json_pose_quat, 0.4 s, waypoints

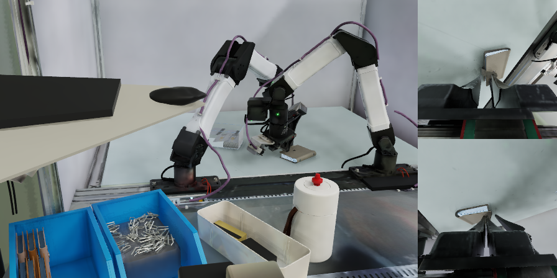R 181 -52 31, 29 -14 -95, 85 49 19, 0. L 224 -77 38, -31 -42 -85, -72 -49 50, 24. Camera -1033 393 534, 93 -14 -35, -15 -99 0
{"right": {"position": [0.181, -0.052, 0.031], "rotation": [0.164, 0.505, 0.847, 0.014], "gripper": 0.000}, "left": {"position": [0.224, -0.077, 0.038], "rotation": [0.267, 0.862, -0.430, -0.044], "gripper": 0.024}}

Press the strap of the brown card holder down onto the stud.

{"right": {"position": [0.172, -0.057, 0.019], "rotation": [0.141, 0.508, 0.850, -0.002]}, "left": {"position": [0.225, -0.075, 0.037], "rotation": [0.271, 0.860, -0.430, -0.051]}}
